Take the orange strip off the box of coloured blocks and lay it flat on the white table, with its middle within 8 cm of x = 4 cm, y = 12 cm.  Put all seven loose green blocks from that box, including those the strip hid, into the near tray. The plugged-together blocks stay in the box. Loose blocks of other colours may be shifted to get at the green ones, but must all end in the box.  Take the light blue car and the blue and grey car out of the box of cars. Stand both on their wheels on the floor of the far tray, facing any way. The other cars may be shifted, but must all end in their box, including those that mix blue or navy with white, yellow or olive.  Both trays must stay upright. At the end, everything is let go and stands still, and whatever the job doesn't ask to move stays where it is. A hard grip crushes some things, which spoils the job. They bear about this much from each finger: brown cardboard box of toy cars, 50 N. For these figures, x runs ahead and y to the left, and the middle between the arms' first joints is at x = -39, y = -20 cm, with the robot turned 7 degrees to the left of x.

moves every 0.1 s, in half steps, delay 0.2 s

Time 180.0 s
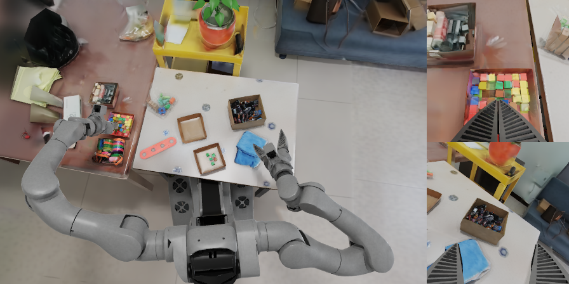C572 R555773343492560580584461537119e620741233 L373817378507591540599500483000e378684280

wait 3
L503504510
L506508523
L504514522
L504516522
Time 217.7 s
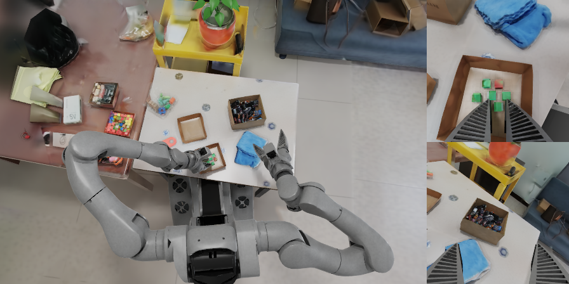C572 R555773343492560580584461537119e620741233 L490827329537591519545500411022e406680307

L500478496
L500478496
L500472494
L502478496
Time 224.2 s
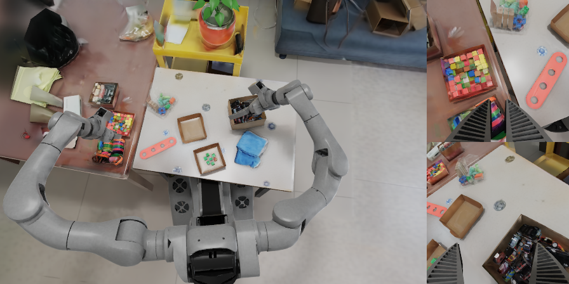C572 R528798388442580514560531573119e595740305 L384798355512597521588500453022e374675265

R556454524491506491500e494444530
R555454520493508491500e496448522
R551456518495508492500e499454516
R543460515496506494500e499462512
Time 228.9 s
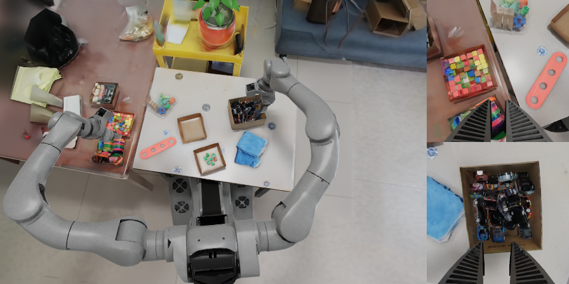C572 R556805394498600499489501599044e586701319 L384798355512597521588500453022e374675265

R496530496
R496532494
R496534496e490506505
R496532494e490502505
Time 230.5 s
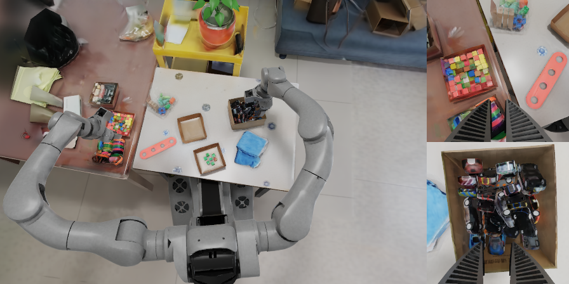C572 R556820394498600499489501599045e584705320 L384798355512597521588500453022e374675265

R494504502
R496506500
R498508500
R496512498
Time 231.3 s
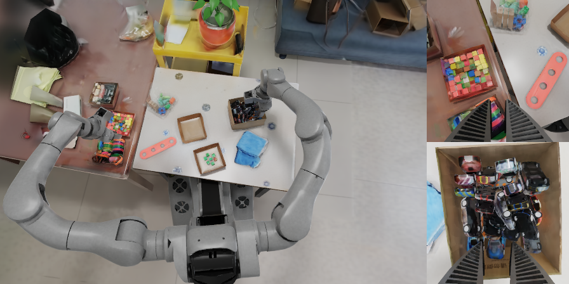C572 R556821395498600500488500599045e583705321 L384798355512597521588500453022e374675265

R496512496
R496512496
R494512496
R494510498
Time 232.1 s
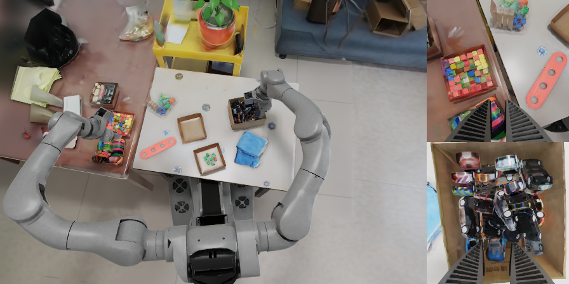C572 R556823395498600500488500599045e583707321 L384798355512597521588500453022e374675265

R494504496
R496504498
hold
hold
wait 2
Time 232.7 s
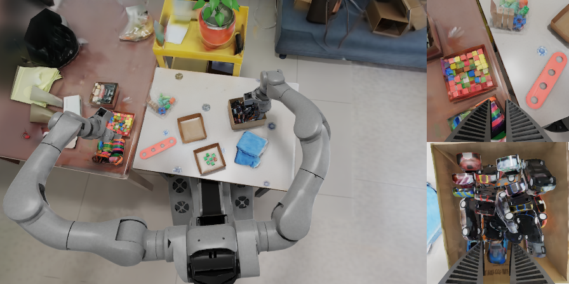C572 R555824395498600499488500599045e583707321 L384798355512597521588500453022e374675265

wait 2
R500498500500500500495
R500498500500500500495
R500500500500500500492
R500500500500500500492
R500500500500500500492
R500500500500500500492
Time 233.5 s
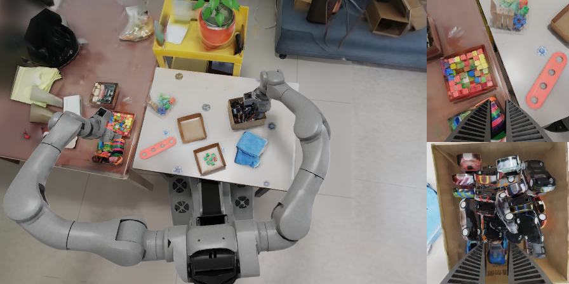C572 R555824395498600499488500599033e582707321 L384798355512597521588500453022e374675265

R500500500500500498492
R502500500500500498492
R500500500500500500495
R500500500500500500495
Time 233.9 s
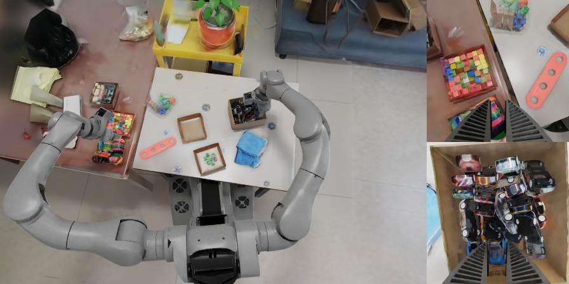C572 R555824394498600499489500599029e582707321 L384798355512597521588500453022e374675265

R500492500500500500506
R500484500
R502476502
R504476502
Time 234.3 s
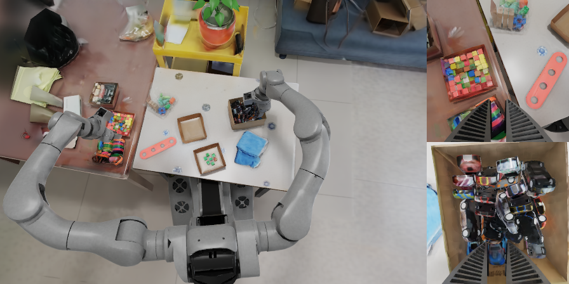C572 R555823394498600499488500599029e583706321 L384798355512597521588500453022e374675265

R504476500
R504476500
R504478500
R506478500
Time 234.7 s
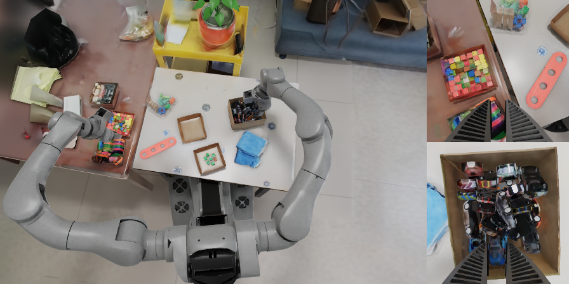C572 R555818395498600499488500599029e583704321 L384798355512597521588500453022e374675265

R506478498
R506478500
R506474500
R506470498
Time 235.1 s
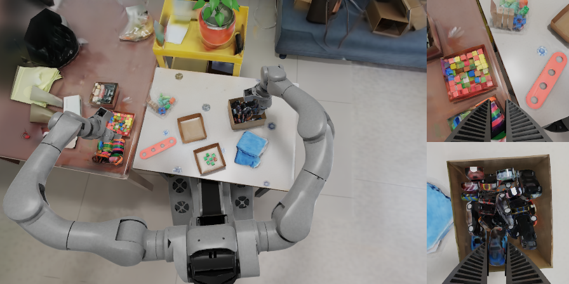C572 R554814395498600499488500599029e584701320 L384798355512597521588500453022e374675265

R506470498e498472498
R506470500e496470498
R500464506
R502468504
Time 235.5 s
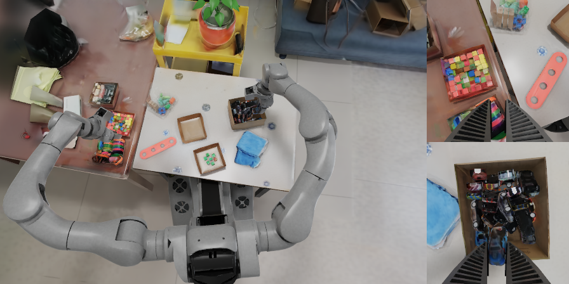C572 R555809394498600499489501599029e584697320 L384798355512597522588500453022e374675265

R502470500
R502470498
R504470498
R506470498
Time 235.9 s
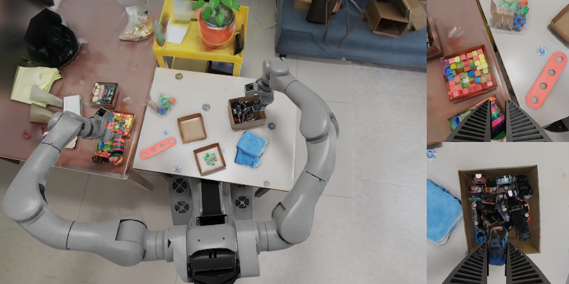C572 R554803395498600500488500599029e584694319 L384798355512597522588500453022e374675265

R506470500
R506470500e494472498
R506470500e492470497
R500462506
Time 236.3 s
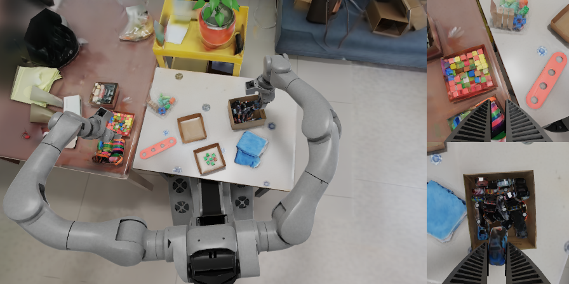C572 R555798394498600498489501599029e584690318 L384798355512597522588500453022e374675265

R500466504
R502482500
R502494500
hold
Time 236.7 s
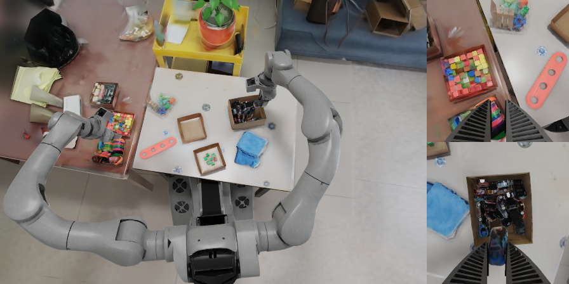C572 R555793395498600500489500599029e583687318 L384798355512597522588500453022e374675265

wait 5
R462512499497500508500e491512507
R360540491494500530500e472542524
R241570474486500553500e451582538
R179574451479506569500e435614541
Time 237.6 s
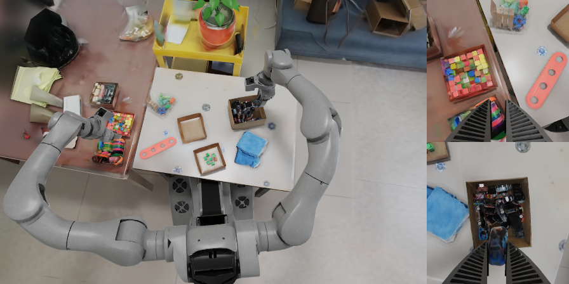C572 R542795395488599498489500599029e580691320 L384798355512597522588500453022e374675265

R307554459483504543500e460578523
R325538454481508541500e461580513
R281510457478514552500e455590511
R335512455479510540500e463576505
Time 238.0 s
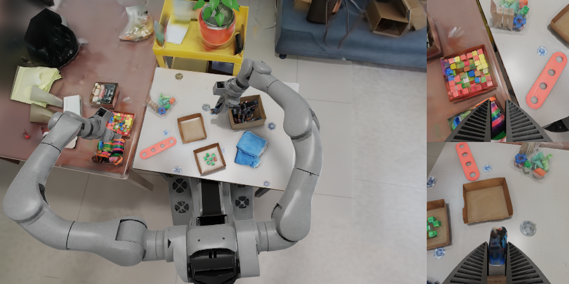C572 R491802388450586489492508599029e571706325 L384798355512597522588500453022e374675265

R438516477491506515500e486538499
R485510493
R500506498
R502504500
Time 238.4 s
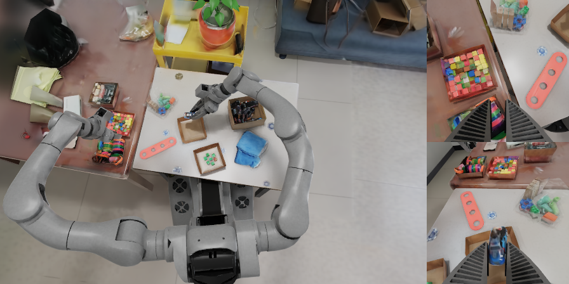C572 R470803383435575485495515599029e566715326 L384798355512597522588500453022e374675265

R502504500
R500504498
hold
hold
hold
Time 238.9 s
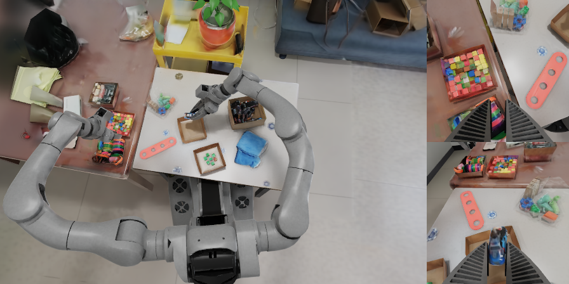C572 R470803383435575485495516599029e566717326 L384798355512597522588500453022e374675265

hold
R500516504e492516499
R499552508e476544498
R498594504e462572493
R494616494e455588486
R495610484e457584483
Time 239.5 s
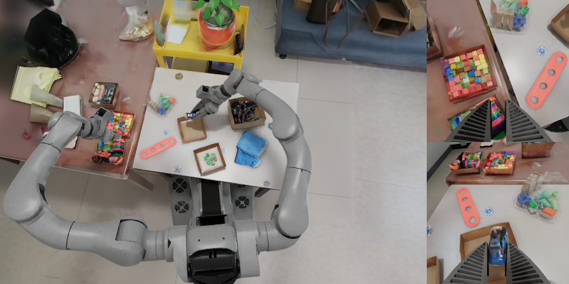C572 R471813385435575486496515599029e563723325 L384798355512597522588500453022e374675265

R495578482e469558484
R497536486e483526493
R496510494
hold
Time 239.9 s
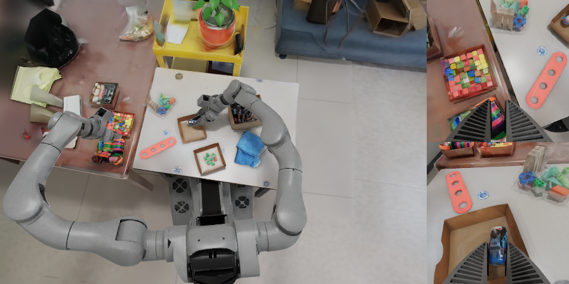C572 R471829383436575485496516599029e558735323 L384798355512597522588500453022e374675265

hold
hold
hold
hold
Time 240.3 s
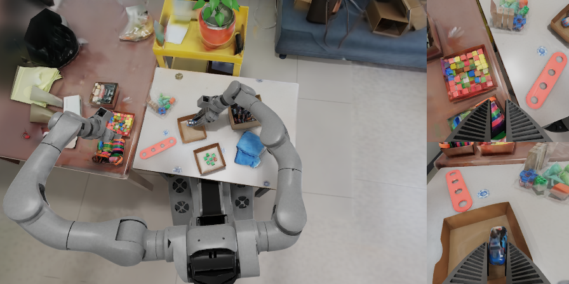C572 R470829383435575485495516599029e557736322 L384798355512597522588500453022e374675265

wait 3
R500500500500498500514
R500500500500498500511
R500500500500500500506
hold
hold
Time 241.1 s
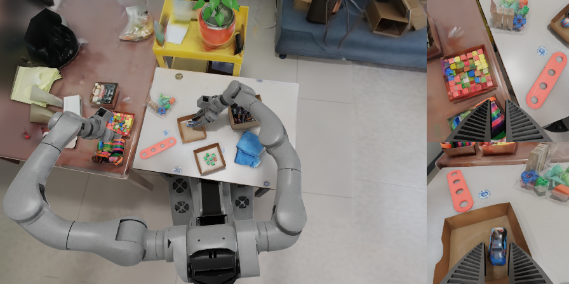C572 R470829383435575485494515599039e556736322 L384798355512597522588500453022e374675265

hold
R502486502
R502476504
R503478510
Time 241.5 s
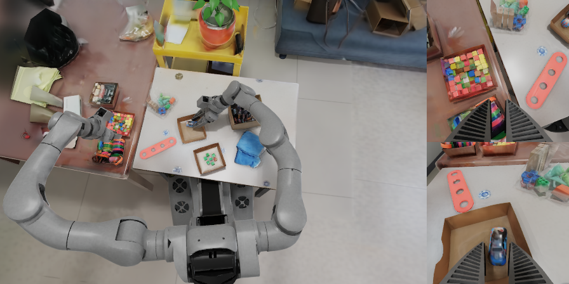C572 R470828382435575484494516599039e557735322 L384798355512597522588500453022e374675265

R501476512
R501470508
R501474508
R501474510
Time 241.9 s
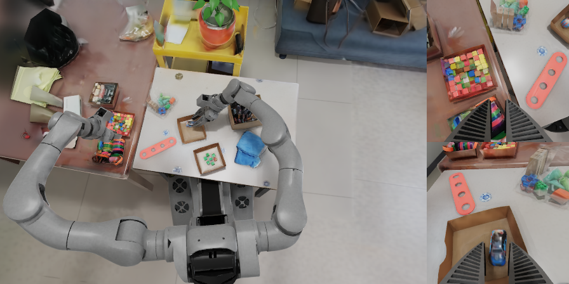C572 R470824383436575484494516599039e558733323 L384798355512597522588500453022e374675265

R499468510
R499474510
R501474508
R501468508
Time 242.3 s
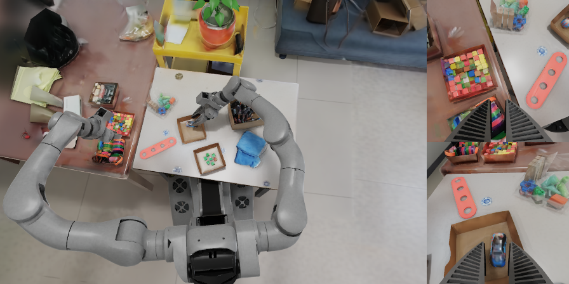C572 R470820384436575484494516599039e559730324 L384798355512597522588500453022e374675265

R499472508
R499472508
R499468510
R499474510
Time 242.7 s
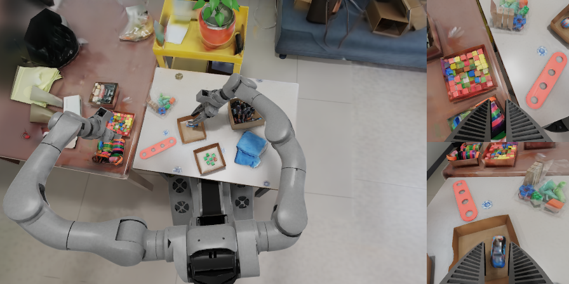C572 R470816384436575484494516599039e560727325 L384798355512597522588500453022e374675265

R499474508
R499468508
R499472508
R500484506
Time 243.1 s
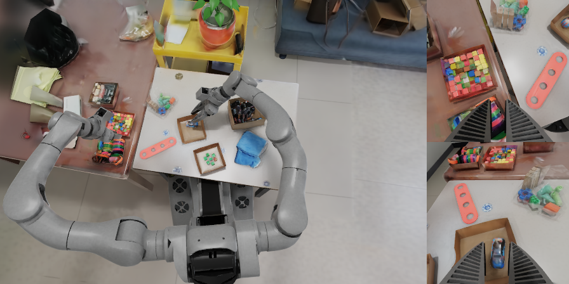C572 R470812385436575484494516599039e561725325 L384798355512597522588500453022e374675265

R500492504
R500494502
R500494504
R500494504
R498496502
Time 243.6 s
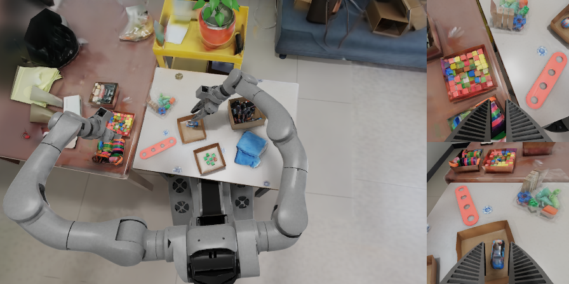C572 R471810386436575485495516599039e561724325 L384798355512597522588500453022e374675265

hold
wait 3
R514500501500498496500e504492500
R552502502505492484500e510468505
R606502508511486467500e522436506
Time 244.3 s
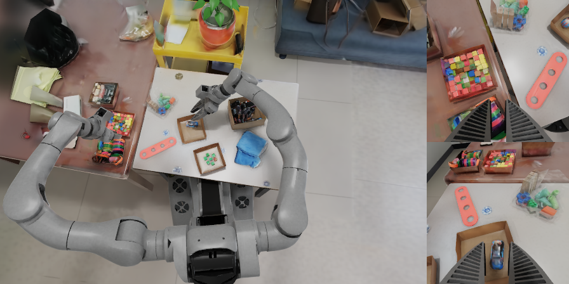C572 R471810386436575484494516599039e561721326 L384798355512597522588500453022e374675265

R659488518514484453500e528406506
R706468532516488443500e534386499
R736442536517492441500e539376489
R746420533512498443500e538376479
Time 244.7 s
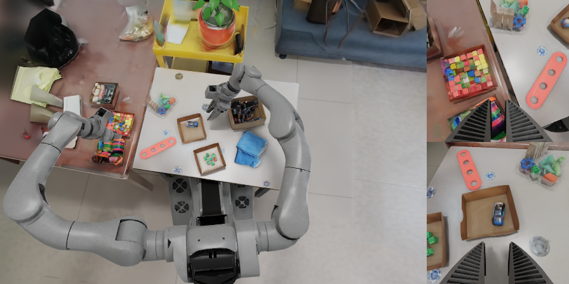C572 R502810388465592485489511599039e566707326 L384798355512597522588500453022e374675265

R729408526510502451500e532390472
R683416516509504463500e526412472
R616442507506504476500e518444479
R548472502503502490500e507476490
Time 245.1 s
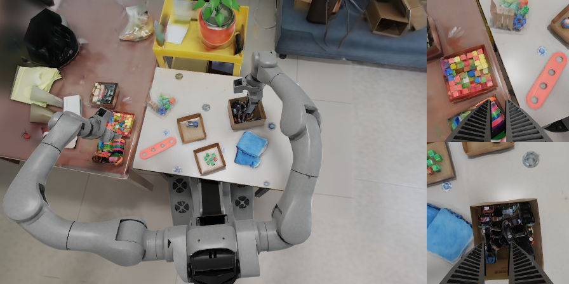C572 R548795392499600492493508599039e572688323 L384798355512597522588500453022e374675265

R516494499
R512502499
R512502501
R512502501
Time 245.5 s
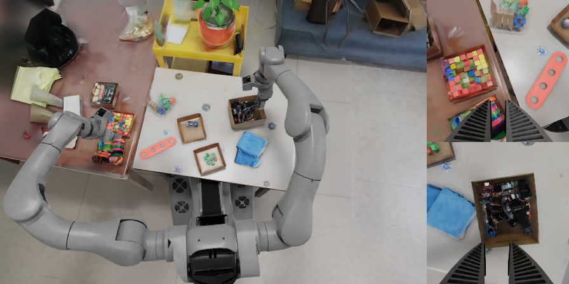C572 R553791392503600493494507600039e573682321 L384798355512597522588500453022e374675265

R508502501
R504502500
hold
hold
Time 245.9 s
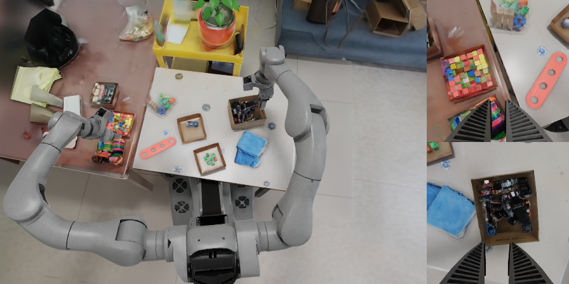C572 R554791392503600493494507600039e573683321 L384798355512597522588500453022e374675265

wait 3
R500514498498500500507
R500526498498500500507
R500528498
R500526500496500500500
R498528500
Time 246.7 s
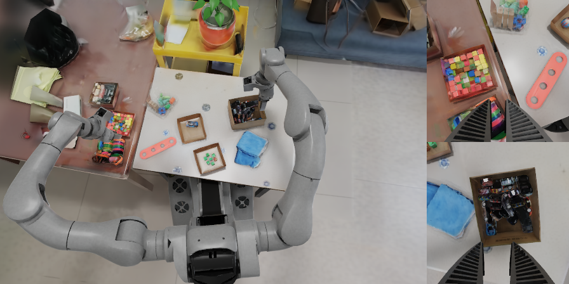C572 R555795392504600492495508600045e573685321 L384798355512597522588500453022e374675265

R496530498
R494528498498498500500
R494528500496500500500
R494526500
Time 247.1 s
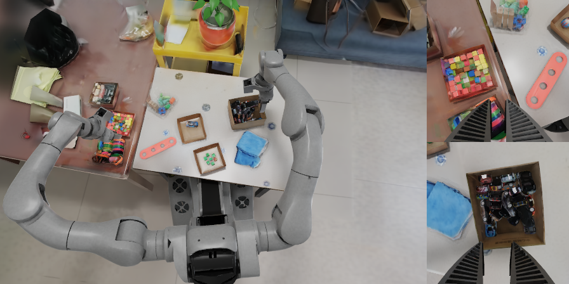C572 R556800392504599490495510599045e572689323 L384798355512597522588500453022e374675265

R492528497
R490530497496498502500
R490524499
R490526497
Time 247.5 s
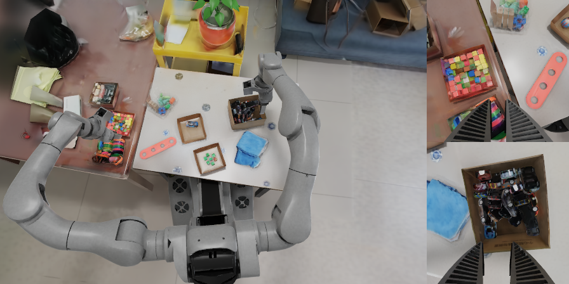C572 R556805392505599488495512599045e571694324 L384798355512597522588500453022e374675265

R490528495
R492522497498500502500
R492522497e494530506
R492528499
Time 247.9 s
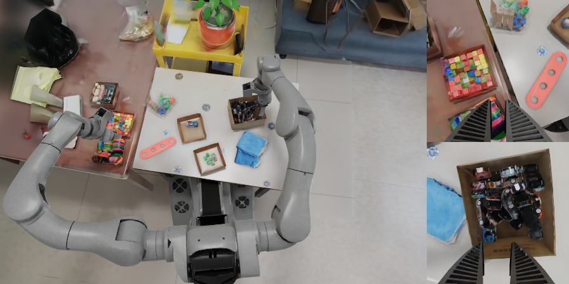C572 R556810392505599487495513599045e570698325 L384798355512597522588500453022e374675265

R496526496
R496524498
R496522500
R496522500
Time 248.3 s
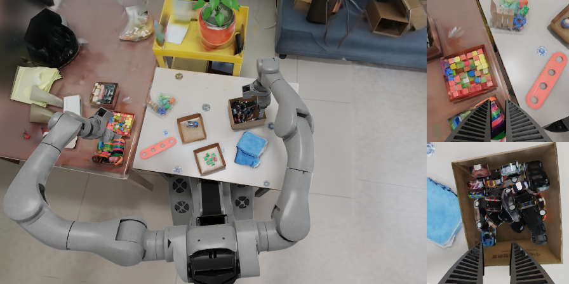C572 R556815392504599486495514599045e570703325 L384798355512597522588500453022e374675265

R494518502e492520503
R492516501e492520503
R492516499
R494516500
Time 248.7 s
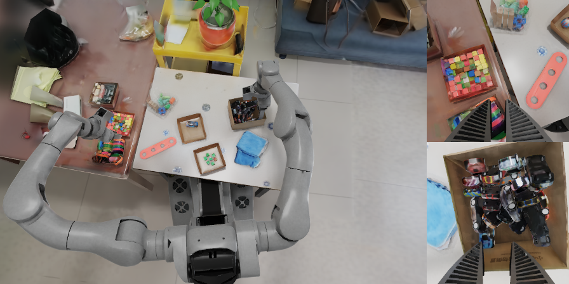C572 R557818392504599487495514599045e570705325 L384798355512597522588500453022e374675265

R496516500
R494514500
R492510501
R492508501e490514501
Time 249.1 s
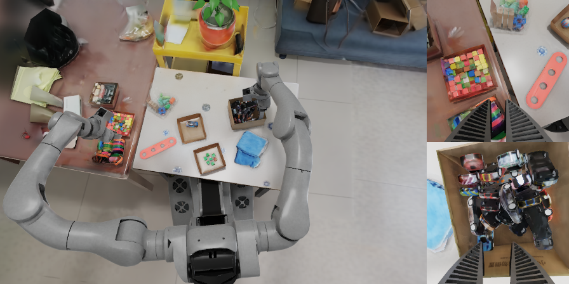C572 R557821391505599486495514599045e570708325 L384798355512597522588500453022e374675265

R492510499
R494510500
R494508500
R492508499
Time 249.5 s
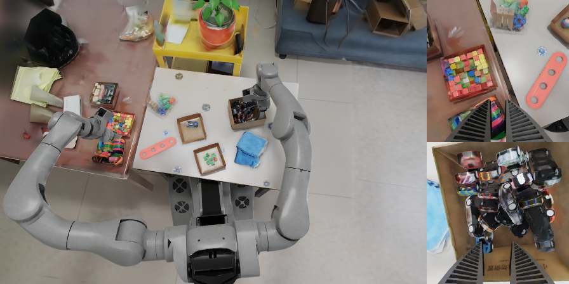C572 R557823392505599486495514599045e569709326 L384798355512597522588500453022e374675265

R492508499e490512501
R492506499
R492504501
R494504502
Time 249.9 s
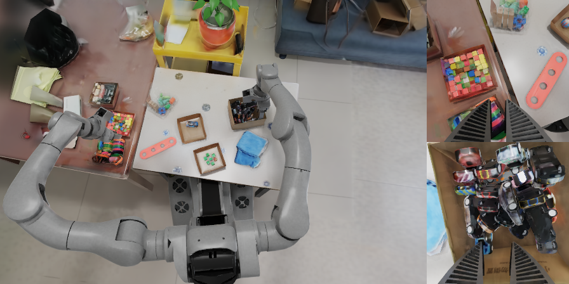C572 R557824391505599486495514599045e569710325 L384798355512597522588500453022e374675265

R494506500
R492506499
R492506499
R492506499
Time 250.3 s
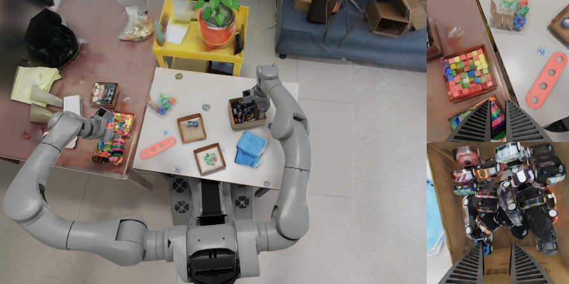C572 R558825392504599486495514599045e569711325 L384798355512597522588500453022e374675265

R492506499
R492508499
R492508499
R492506499
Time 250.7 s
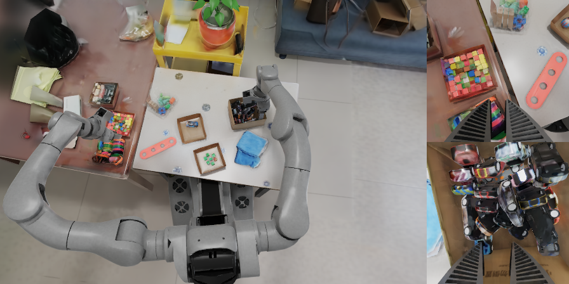C572 R558826391504599486495514599045e569712325 L384798355512597522588500453022e374675265

R492502499
R492502501
R492500501e490506501
R494500500
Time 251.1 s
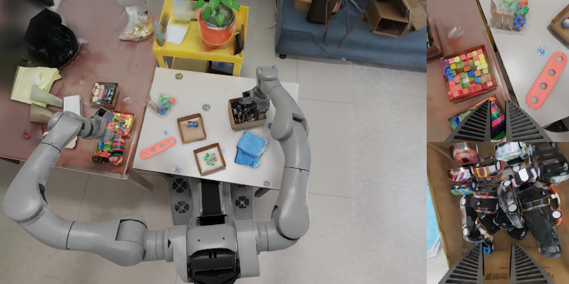C572 R557827392504599487495514599045e569712325 L384798355512597522588500453022e374675265

R496500498
hold
Re492504501
Re492506501
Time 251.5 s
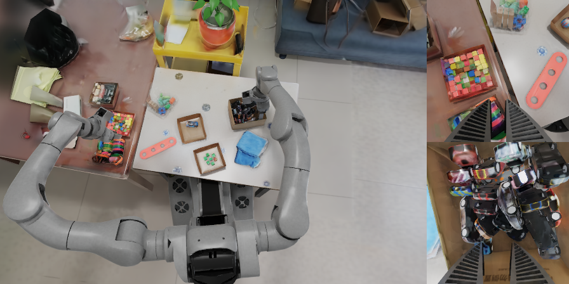C572 R557827391504599486495514599045e569712325 L384798355512597522588500453022e374675265

Re492506501
Re492504501
Re492504501
Re492506501
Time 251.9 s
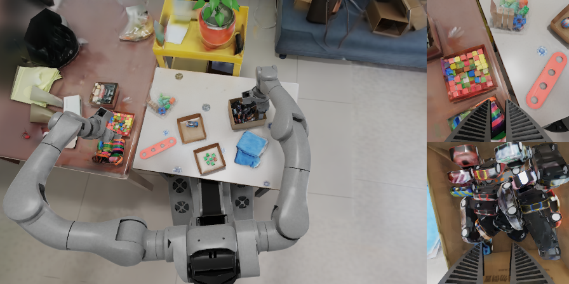C572 R557827391504599486495514599045e570711325 L384798355512597522588500453022e374675265

Re492506501
Re492504501
R500500502e504492500
R500498504506500500500e512476499
R500496506510498501500e520464496
R500496506510500501500
R499496510510500501500
R501496510510500501500
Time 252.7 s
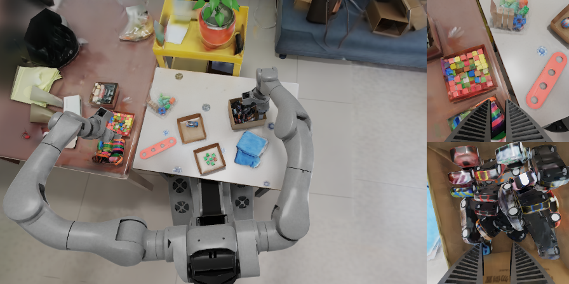C572 R556827392504600491494509599047e572707325 L384798355512597522588500453022e374675265

R501496510510500501500
R503498512510500501500
R503498512510500501500
R503496512510500501500
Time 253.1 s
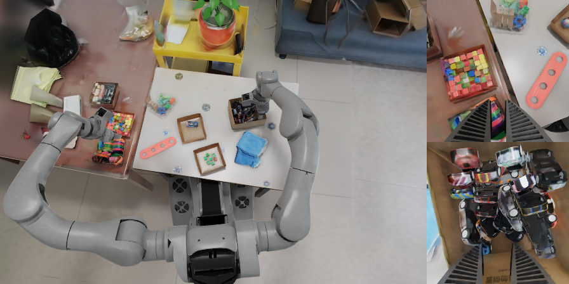C572 R556827392503600496494504600047e575702324 L384798355512597522588500453022e374675265

R503496514512500501500
R505498514512500501500
R505498512510500501500
R505498512510500501500
